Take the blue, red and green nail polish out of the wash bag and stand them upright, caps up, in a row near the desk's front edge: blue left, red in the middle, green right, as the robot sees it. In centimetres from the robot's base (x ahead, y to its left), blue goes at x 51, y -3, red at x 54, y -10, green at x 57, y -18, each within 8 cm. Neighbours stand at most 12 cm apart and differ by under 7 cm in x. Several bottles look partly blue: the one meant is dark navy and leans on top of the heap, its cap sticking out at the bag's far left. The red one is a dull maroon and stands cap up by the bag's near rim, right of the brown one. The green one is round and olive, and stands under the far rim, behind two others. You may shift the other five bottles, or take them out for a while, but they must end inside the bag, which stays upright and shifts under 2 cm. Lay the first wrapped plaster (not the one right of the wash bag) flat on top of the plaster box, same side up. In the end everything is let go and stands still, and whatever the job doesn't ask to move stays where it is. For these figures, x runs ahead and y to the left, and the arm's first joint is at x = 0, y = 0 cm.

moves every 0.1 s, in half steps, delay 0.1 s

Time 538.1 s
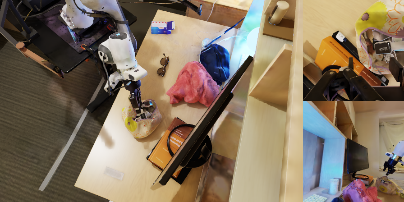C563 R485742364520583448507551586060e426628478

R477474575528546483500
R478474576528546483500
R477474578528546483500
R479474579528546483500
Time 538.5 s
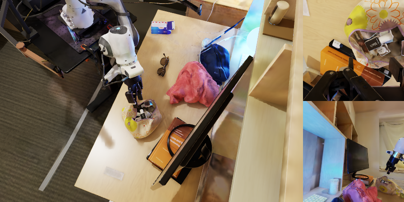C563 R484738370517587453532540586060e425623483

R479476579528546483500
R480476580529546481500
R481476578529546481500
R481476578529546481500
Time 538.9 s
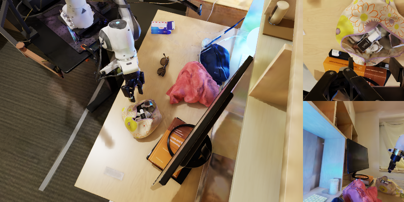C563 R482735376516590458555527579060e423619487

R484482568522532487500
R485484566521528488500
R485486564521526488500
R485488564520526490500
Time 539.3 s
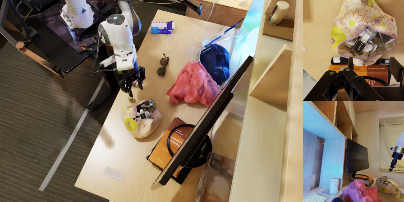C563 R481732380516591463570516570060e421616491

R488490556518520493500
R491490556518518493500
R491490556516516492500
R491490556516518492500
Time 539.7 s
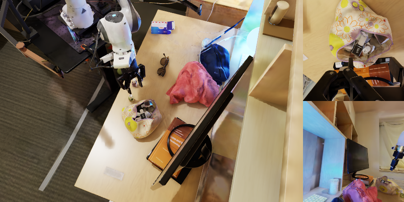C563 R481731383517592465578509562060e420614493

R490490557516518492500
R491492556516516492500
R492494551514510495500
R492496544512506497500
